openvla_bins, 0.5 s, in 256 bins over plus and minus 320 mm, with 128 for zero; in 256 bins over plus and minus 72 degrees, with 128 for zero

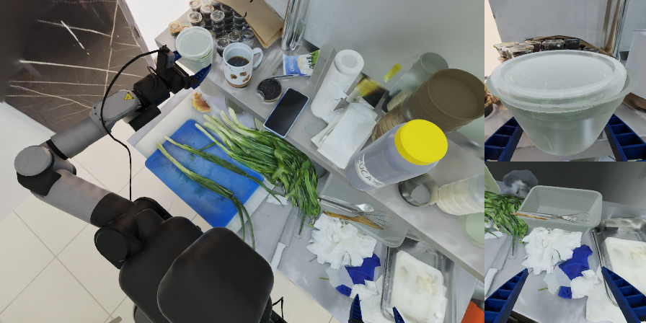R 380 413 690, 24 -54 80, 95 30 -8, 102. L -144 -337 796, 70 -65 29, 71 67 -22, 90. Camera 1014, 0 -31 -95

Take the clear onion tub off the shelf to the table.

128 128 128 128 128 128 255 123 132 119 128 129 133 124
